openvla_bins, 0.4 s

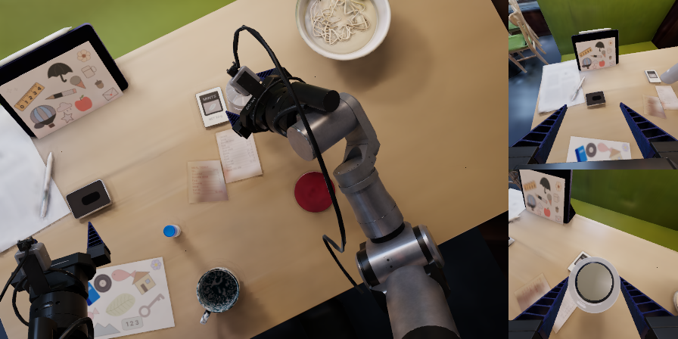R -26 -156 1081, -57 -32 76, 57 -81 9, 92. L -355 121 958, -25 -69 68, 95 -30 4, 103. Camera 1172, 0 -12 -99

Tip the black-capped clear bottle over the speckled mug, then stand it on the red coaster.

126 127 130 128 129 128 127 128 128 128 128 128 128 255
